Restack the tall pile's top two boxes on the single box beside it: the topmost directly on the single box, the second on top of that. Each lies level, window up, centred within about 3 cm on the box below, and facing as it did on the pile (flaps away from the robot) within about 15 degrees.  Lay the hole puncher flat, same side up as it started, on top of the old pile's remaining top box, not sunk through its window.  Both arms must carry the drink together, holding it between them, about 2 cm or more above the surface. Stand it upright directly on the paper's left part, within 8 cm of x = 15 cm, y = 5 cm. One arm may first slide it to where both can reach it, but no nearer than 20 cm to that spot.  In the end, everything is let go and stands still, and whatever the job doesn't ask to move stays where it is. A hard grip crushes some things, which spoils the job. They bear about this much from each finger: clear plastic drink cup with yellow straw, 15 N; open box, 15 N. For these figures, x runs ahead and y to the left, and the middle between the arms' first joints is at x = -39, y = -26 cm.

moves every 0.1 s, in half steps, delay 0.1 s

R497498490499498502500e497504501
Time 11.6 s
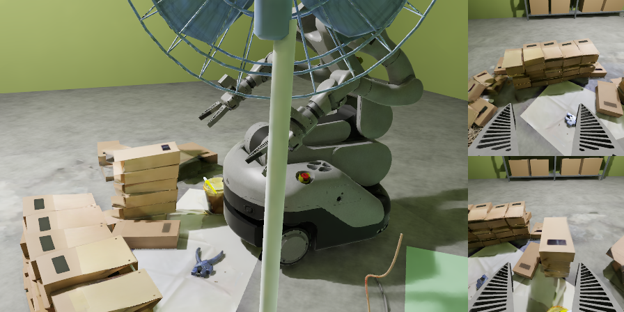C521 R468627685425560472466502594119e612580718 L516629557428563470465504594119e655577608

R491492461497490503500e485512505
R480480419493480508500e469526510
R476468379490472511500e452538517
R475456346488462515500e435546521
R484448322489452519500e417554525
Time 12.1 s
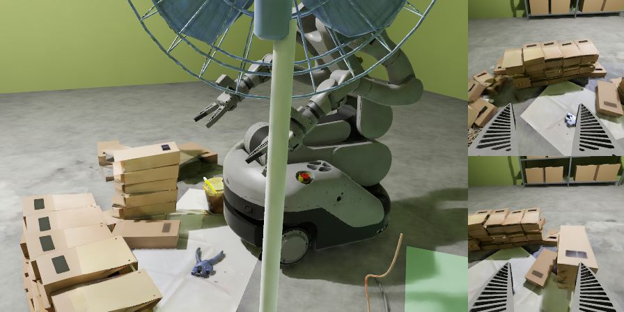C521 R465622662429553454449506586119e603586721 L516629557428563470465504594119e655577608

R495444309494446523500e401554528
R513446305497440525500e380552531
R531456314503436527500e364546534
R545476333513434528500e351536536
R551502363521434529500e340522536
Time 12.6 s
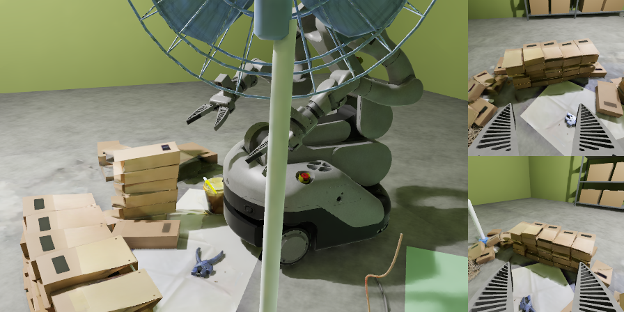C521 R473612614455542421412493547119e575596729 L516629557428563470465504594119e655577608

R543532405530438530500e333504538
R525564449538442531500e335484540
R498588499545448529500e336464543
R461604550554456528500e343446545
R420608599558466527500e356428546
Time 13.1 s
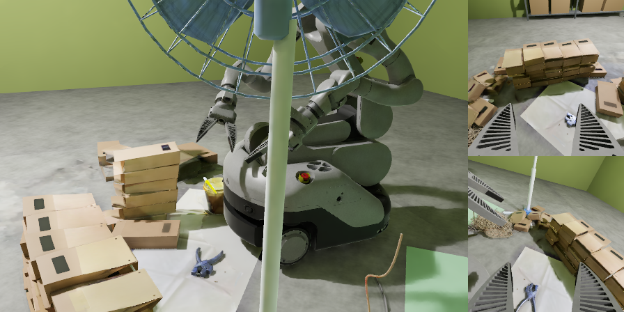C521 R483632604486564424406468491119e539591739 L516629557428563470465504594119e655577608

R381594640559476525500e374414548
R355576677560486524500e392404550
R339550705558496521500e414400550
R333522722556504520500e434398548
R339496729551510516500e451402546
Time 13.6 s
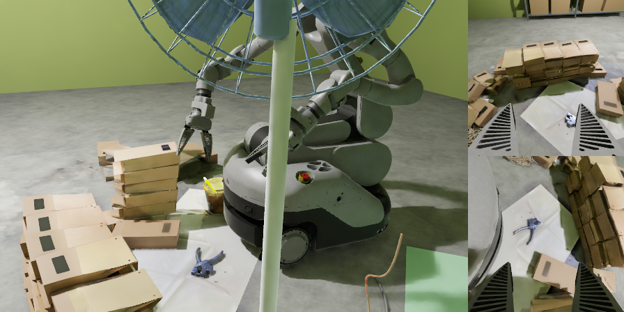C521 R453652648481591463413467462119e515571750 L516629557428563470465504594119e655577608

R353472724544514514500e470410542
R376456708536518511500e484422539
R406454683531518509500e493434531
R429456651523516506500e499448525
R449462611516512504500e501462520
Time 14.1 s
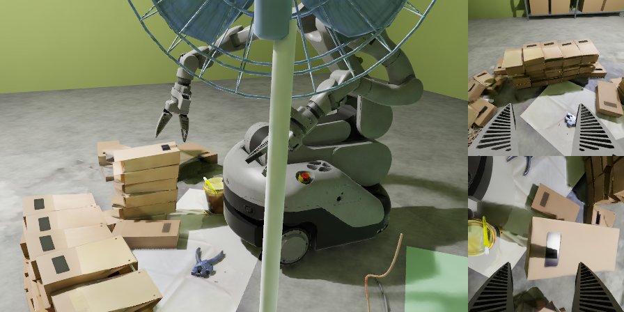C521 R428645696473596496410473465119e509554758 L516629557428563470465504594119e655577608

R471476568509508503500e502478511
R488488528e501490504
R497496508
hold
hold
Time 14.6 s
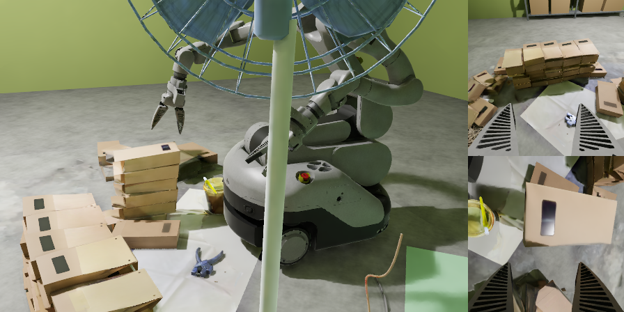C521 R424642704471596500410473466119e509550760 L516629557428563470465504594119e654577608

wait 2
L494504506e496504501
L475516523504504501500e482518498
L445530546509512503500e461538497
L413538575513518505500e439556493
L385542605513524505500e414568490
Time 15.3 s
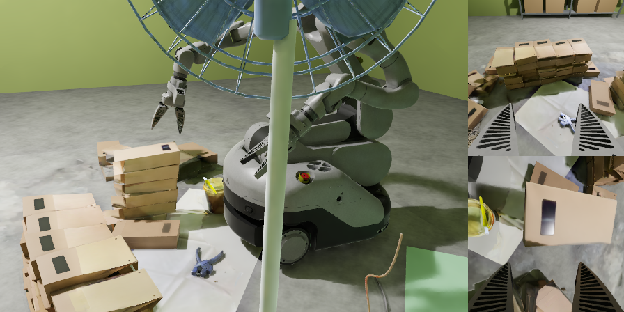C521 R424642705471596501410473467119e509550760 L506634567425563479472498596119e646583607

L363538638512532507500e393574489
L348528668511542506500e375572487
L340512695506550506500e355568484
L343496718500556506500e338556482
L359484726490560505500e328540481
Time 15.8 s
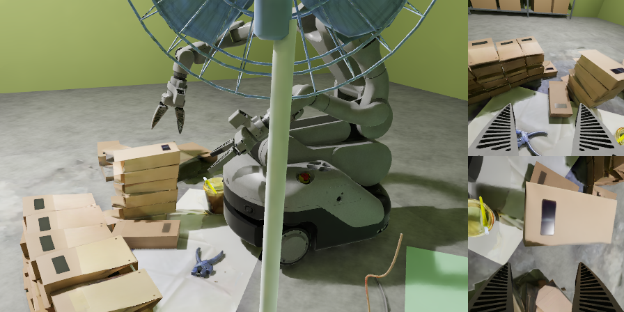C521 R424642705471596501410473467119e509550760 L471642614422561515512491599119e616598604

L382478721480564503500e322522480
L406476706469566504500e320502482
L429482672459562507500e326484482
L446492632449556505500e338468484
L455504584440550506500e345454489
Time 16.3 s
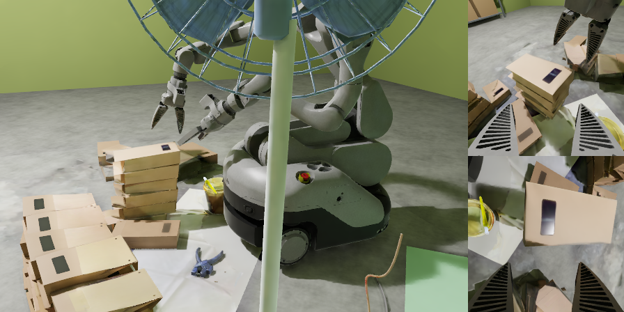C521 R424642705471596501410473467119e509550760 L453641665437569536563518575119e576599601

L455504541437542509500e361444490
L453506500436534511500e380440491
L450500469438526512500e398440493
L447494451445518512500e416442497
L451486448455510512500e435450498
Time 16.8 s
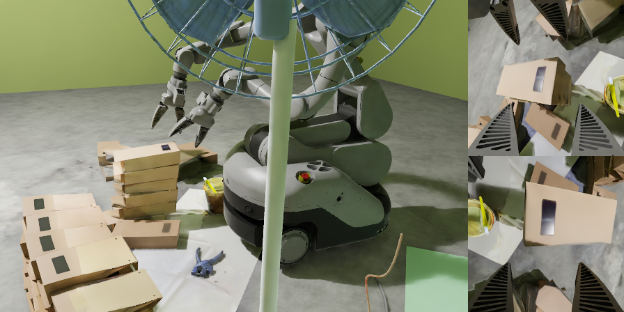C521 R424642705471596501410473467119e509550760 L444643667440578514577553534119e549587600

L459484453467506509500e453462500
L473486469479504505500e472476501
L488492487490502503500e487488502
L496496499
hold
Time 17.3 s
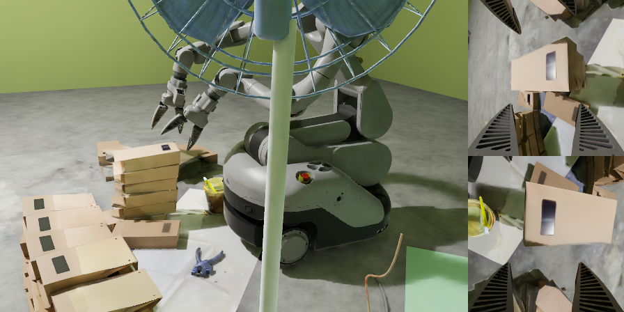C521 R424642705471596501410473467119e509550760 L439642661437577504576561522119e541581599

hold
hold
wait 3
R500512500500500500460 L499512502500500500460
R501524498500500500460 L497524503500500500460
R501532496500500500460 L501534504501500498460
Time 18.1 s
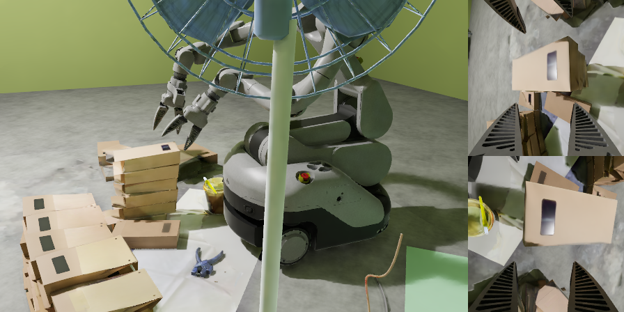C521 R424644705471596501410473467075e509551760 L438643661436577503575562522075e542582600

R504534495500500500475 L502534505503500499460
R503534497500500500483 L502534507502500501460e524520515
R503534497 L502536507500500500460e526520518
R503532497 L505536508501502498473
R504528495 L504530508501502498492
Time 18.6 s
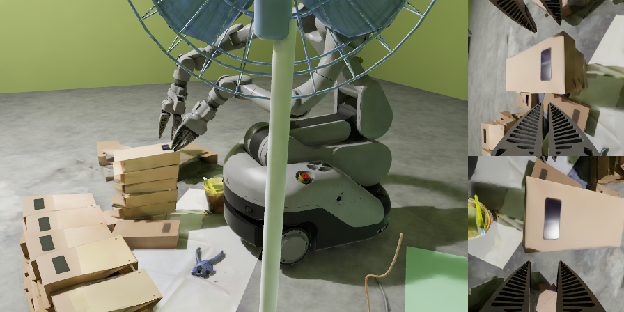C521 R424651704471596501410473467049e509554759 L437650662436576504575562523000e546585603

R505528493 L501528509
R505530491 L500530511
R506532489 L500530513
R503522492 L501522509
R503512492 L501510509
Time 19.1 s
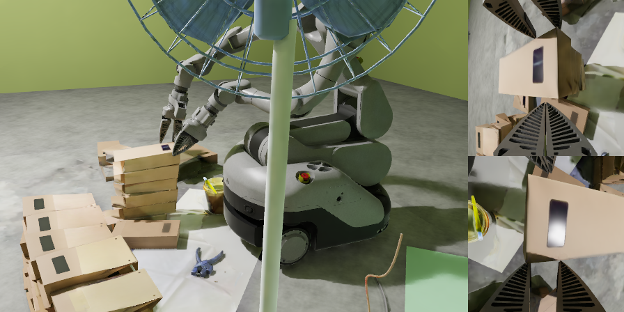C521 R425657702471596501410473466049e509556757 L437656663436577504575562522000e547585605

R503504492 L500504511
R505504491 L500502513
R506504489 L499502515
R507504488 L498502512
R507502488 L498502510
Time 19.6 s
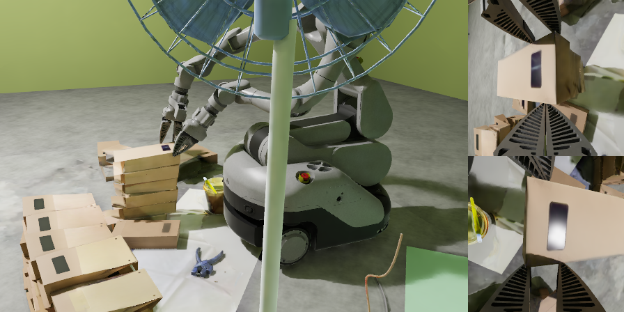C521 R425657701471596501410473467049e509557756 L437657666436577504575562523000e547585607

R506502489 L499500508
R505500491 L498498506
R503498491 L498494506
R505494491 L498490506
R505484491 L498480506
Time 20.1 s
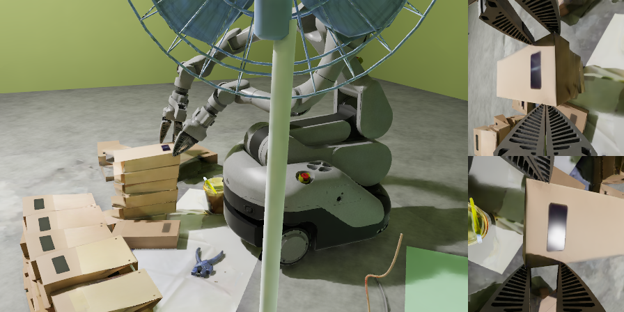C521 R425657700470596502410473467049e508557756 L437657666437577504576561523000e546584608

R505474493 L498470506
R502468490 L496464505
R500468489 L496462505
R502468490 L496464505
R502478490 L496476505
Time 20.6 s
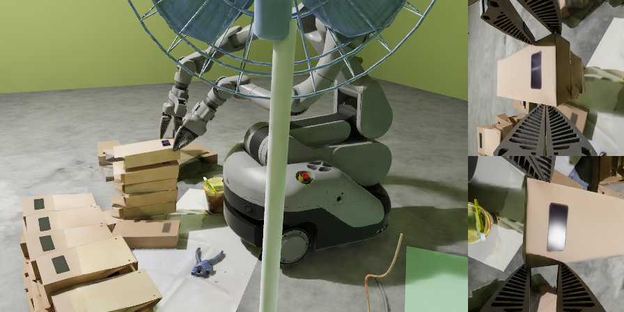C521 R426650701471596502410473467049e508555757 L437650666437577504576561523000e545583607

R502490490 L497488503
R503498491 L499494504
R503498491 L499496504
R503498491 L499496504
R503500491 L499496504
R503500491 L499496504
R505500493 L499496504
R505500493 L498496506
R505500493 L498496506
R505502493 L501496504
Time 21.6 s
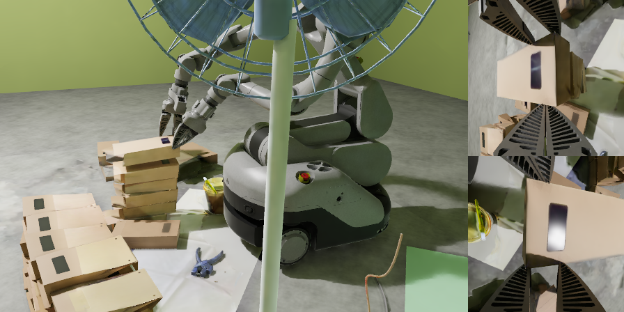C521 R425649700470595502410472467049e508555757 L437649666437577504576561523000e544583606

R505502493 L501496504
R505502493 L499496504
R505502493 L499498504
R505502493 L499498504
R507498481 L500494494
R508492471499500497500 L500490483
R508490465 L500486477499504502500
R508490465498502499500 L499486474
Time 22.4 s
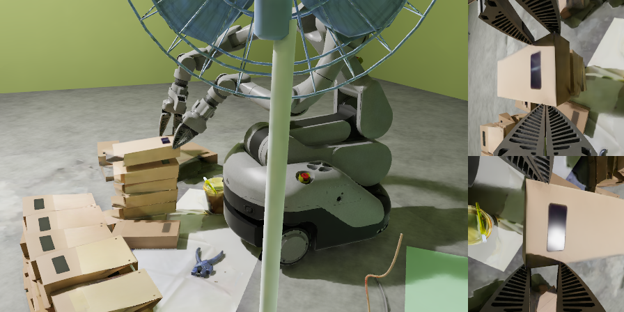C521 R426647697471596501409473468049e507555756 L437648663436577504576561523000e544583603

R510492465 L499486474
R510492467 L499486474500504500500
R508496467500500500500 L499488474
R508498465e478494479 L499490474499504502500
R510500465501502498500e475490480 L501492473
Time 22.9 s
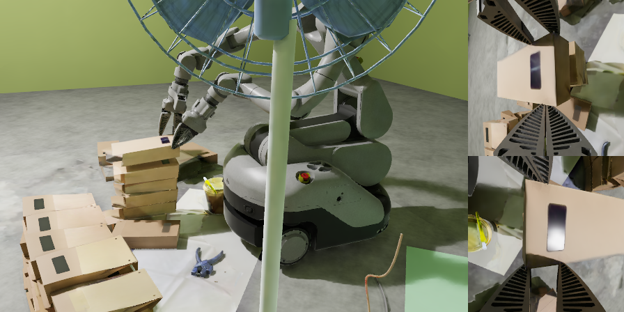C521 R428647691471596503409473469049e503557752 L438646655436577505576561521000e545584595

R502486460 L501492473500504500500
R502488460 L501496473
R507496464498502499500 L501496475500504500500
R508500467 L502496477
R508500467e478490479 L504496478502506501500
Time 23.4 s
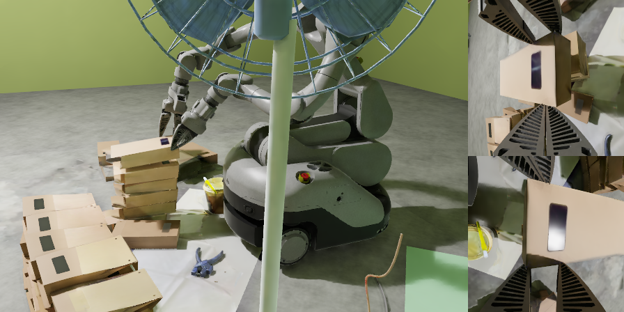C521 R428644683471596502408473472049e499556747 L438644648436577506576562520000e547585588

R508502467e476486479 L504498478
R501490462499502502500 L504500476
R501492462 L506500479
R507500464 L506500477500504500500
R508502467 L507502479e503490463
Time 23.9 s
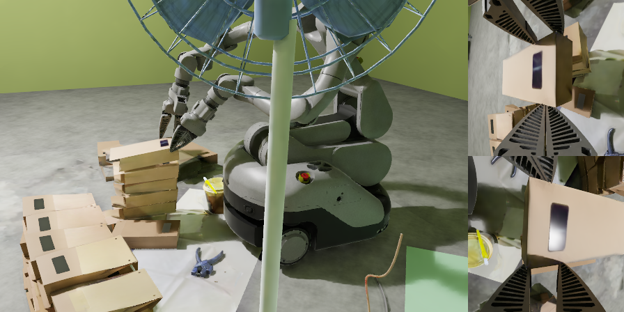C521 R430644675471596503408473473049e494555741 L438643640436576507576562519000e550585580

R508502467500500500500e478488473 L507502479501506498500e501486462
R505500474e481482482 L499494485
R498492471 L497494484
R500498470500502500500 L502500484
R508504467 L504502478500504500500
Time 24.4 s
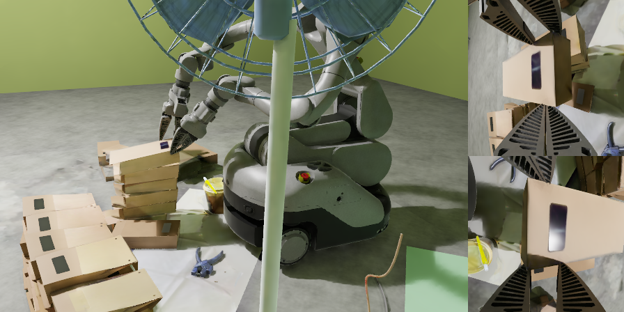C521 R430644669471596503407473474049e491554736 L439644634437577508577562517000e551583573

R510506467 L504504478e510490467
R510504467498500499500 L504504476500504500500e510488465
R510504467e485494471 L503500475
R508504467500502500500e484492469 L502498477501504503500
R501502467 L501502479
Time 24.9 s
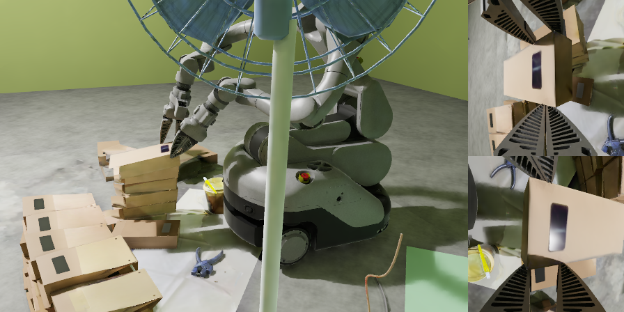C521 R433646663472596504407473476049e488555730 L440644627436577509577562516000e554582567

R502508465 L506512479500506500500
R507514469500502500500 L507516481
R511516470 L505514481
R510514474 L506512483
R507518475 L505514487e511494483
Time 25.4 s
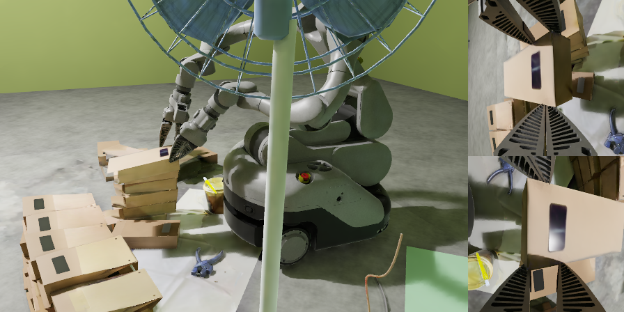C521 R433647656471596504407473477049e487556722 L440647620437577510577562514000e558581562

R506524477 L504520489e512496485
R506526477 L502522488
R504520482 L501518492
R503522486 L503522499
R500526487 L503526499
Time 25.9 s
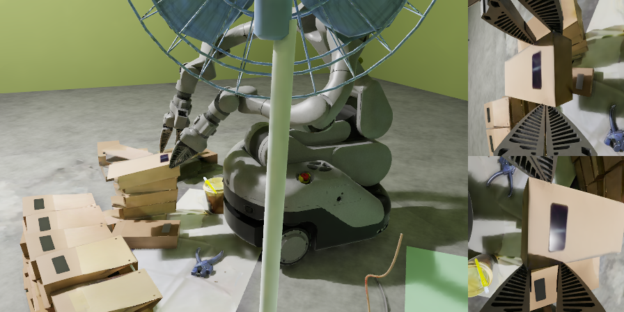C521 R434652652471596505406473478049e487560718 L440652617436576510577562514000e561581560

R503532486 L503532499
R501532485 L503532499
R502526488 L502526501
R501526492 L501526504
R498528493 L500530506
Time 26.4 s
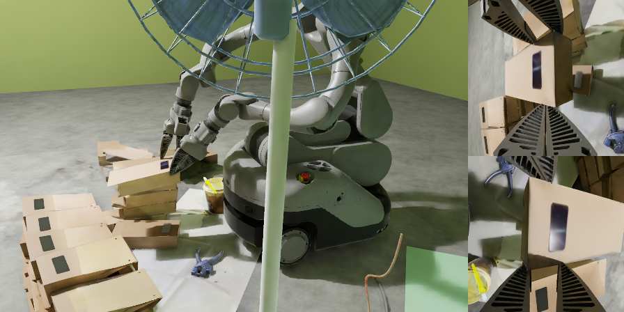C521 R434659651471596505406473478049e489564716 L440658615437577510577562514000e562582561

R498532495 L502532507
R499532496 L501532509
R499532496 L501532509
R499532496 L501532509
R499532496 L503532510
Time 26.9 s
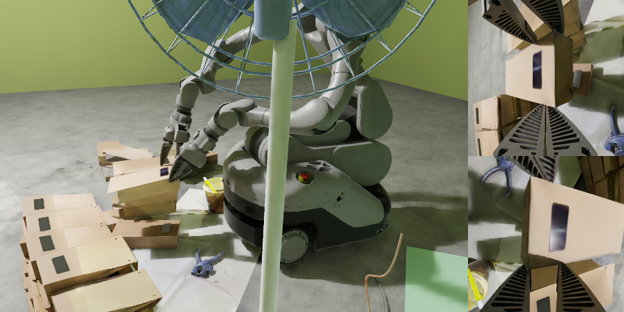C521 R434667651471596505406473478049e492568715 L440666615436576510577562514000e563584562

R499532496 L502532511
R499532497 L504534512
R499532497 L503534514
R499532497 L503534514
R499532497 L503534514
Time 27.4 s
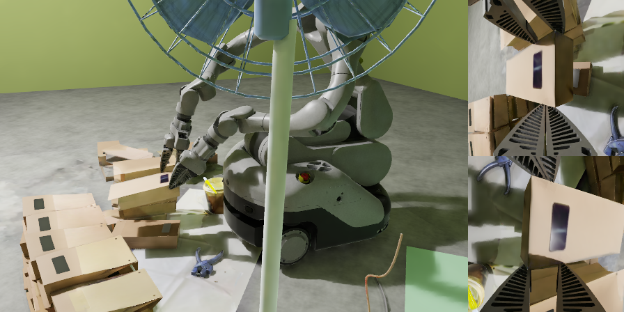C521 R433674651471596505406473478049e494571714 L439673615436576510577562514000e562585565

R499532497 L503534514
R498532499 L503534514
R501520498 L504522512
R501520498 L506522513
R499526497 L504528512
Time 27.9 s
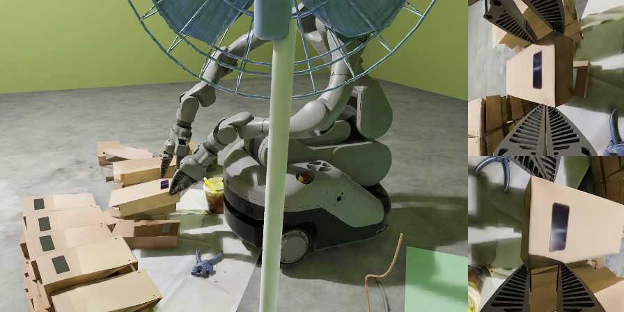C521 R433680652471596505406473477049e497574712 L439679616436576510577562514000e562586567

R499532497 L503536514
R501532498 L503534514
R501532498 L503534514
R503534499 L503534514
R503534499 L503534514
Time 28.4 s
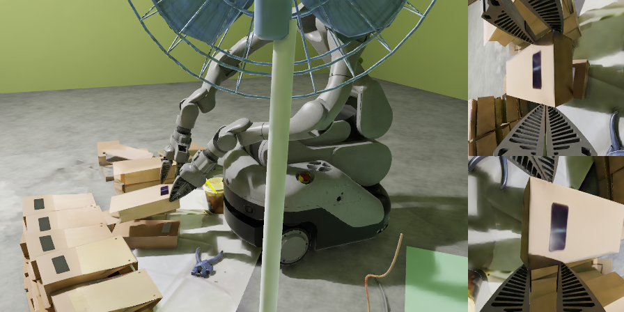C521 R432687652471596505407473477049e499577710 L439687616436576510577562514000e561587570

R503522499 L504520512
R503522499 L504520512
R501526498e517518489 L502526511
R503534499e520520486 L504532512
R506536500 L502532513
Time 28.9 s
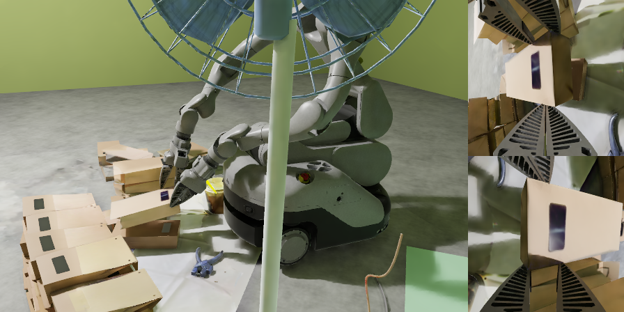C521 R432693653471596504406473477049e502580708 L439693617437577510577562514000e559588573

R504534499 L500530513
R501532498 L500530511
R503534499 L500530511
R503522497 L500518511
R503522497 L498516510
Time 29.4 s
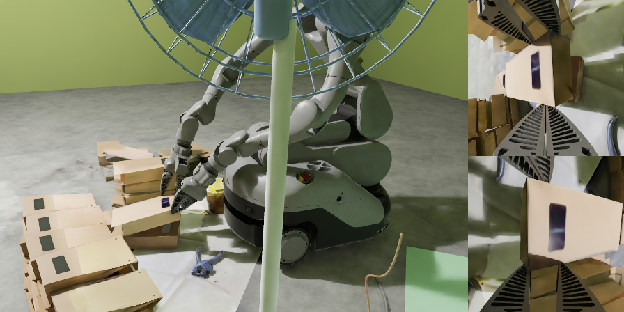C521 R432700654471596505407473477049e505583705 L440700618437577510577562514000e557588577

R501526496 L498522510
R504528499 L500526511
R505526498 L500522511
R503524497 L498520510
R503522497 L498518510
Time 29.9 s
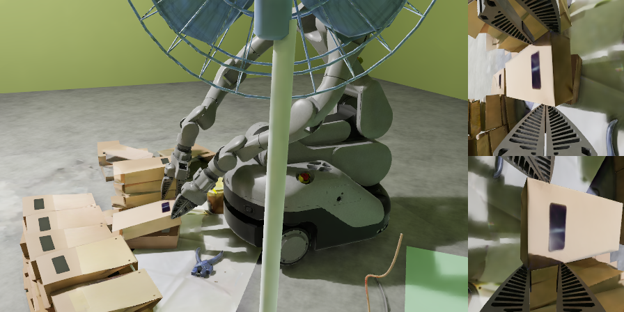C521 R432706654471596505407473477049e507584702 L439706618437577510577562514000e554588580

R503520497 L498516510
R503518497 L499514508
R503518497 L499512508
R503516497 L501510509
R503514497 L500510511
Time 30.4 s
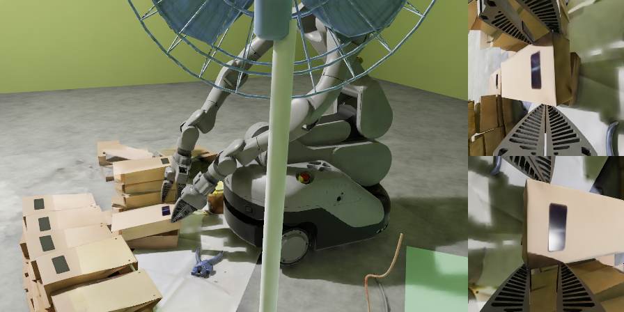C521 R432710654471596505407473477049e508585699 L439709618437577510577562514000e552587583

R503512497 L499510508
R503508497 L499504508
R503508497 L499504508
R503510499 L500506506
R502512501 L501506504
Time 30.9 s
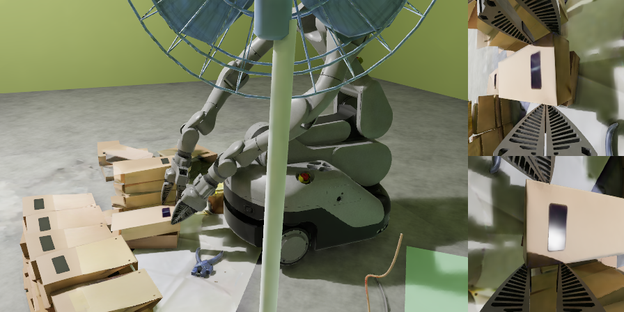C521 R432711654471596505407473477049e509586697 L439711618437577510577562514000e550586585

R502510501 L501506504
R501508503 L501506503
R501508503 L501506503
R501510504 L500506500
R501508504 L500506500
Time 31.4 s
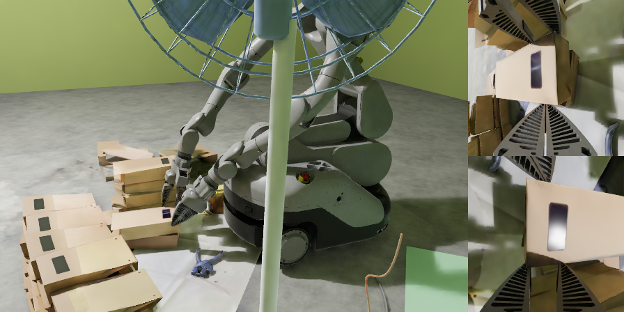C521 R432713654471596504407473477049e510586697 L439713618437577511577562514000e549586586

R501508504 L500504500
R500506506 L503502499
R501504509 L504502495
R500502506 L503502497
R500502506 L504504499
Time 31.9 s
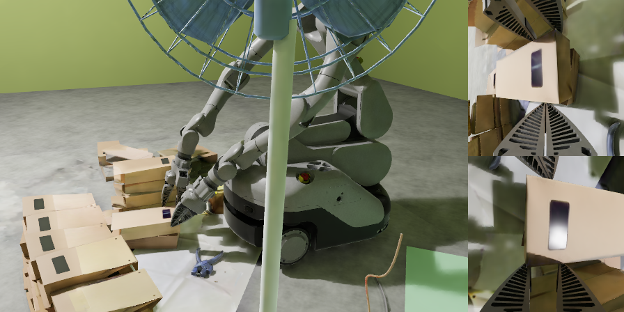C521 R432714655471596504407473477049e510586696 L439713617436576511577562514000e549586586

R501502504 L504504501
R501502504 L504504501
R501502504 L504502501
R501502504
R499502504 L504504501
